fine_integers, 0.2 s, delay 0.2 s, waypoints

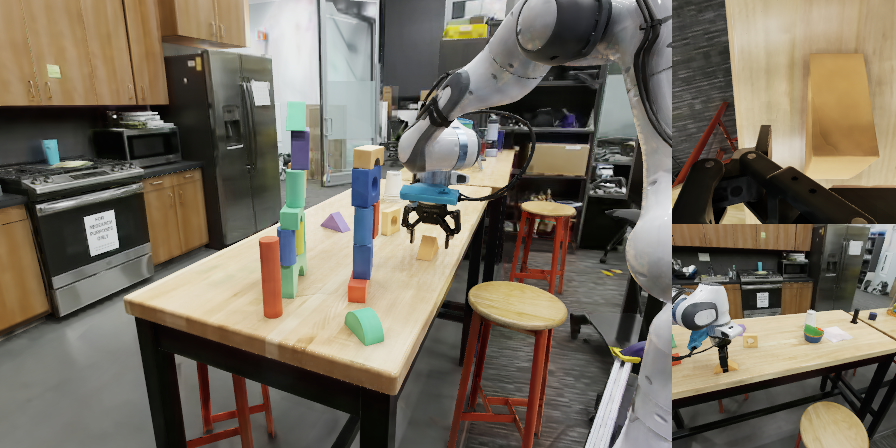R 524 -353 23, 0 1 -100, 97 23 0, 88. Camera 74 588 394, 61 -74 -29, -77 -63 0
52410,-35323,2303,-19471,-24591,-93,8760

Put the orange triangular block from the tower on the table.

52399,-35381,2632,-19476,-24568,-77,8757
